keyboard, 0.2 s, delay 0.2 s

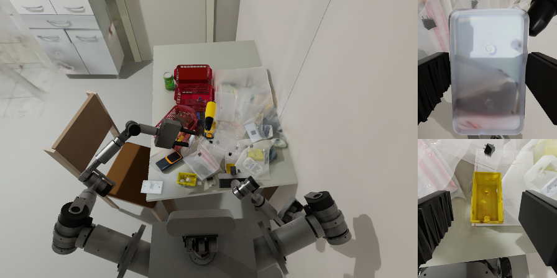R 125 1143 505, 1 77 64, 100 -4 3, 60. L -92 1050 651, 85 52 10, 42 -78 46, 67. Camera 1242, 1 85 53, 100 -1 0

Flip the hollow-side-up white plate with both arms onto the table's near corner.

L> r1 s3 k1 x41
